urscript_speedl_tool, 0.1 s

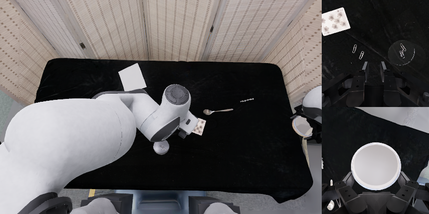R 541 656 205, 0 100 0, 28 0 -96, 81. L 42 748 236, 0 100 3, -60 2 -80, 23. Camera 861, -1 91 41, 100 1 0

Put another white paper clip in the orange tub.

speedl(in_tool([0.000, 0.000, 0.000, 0.00, 0.00, 0.00]), a=5) # right
rq_move(129) # right
speedl(in_tool([-0.014, -0.108, 0.060, 0.00, 0.03, 0.62]), a=5) # left
rq_move(186) # left
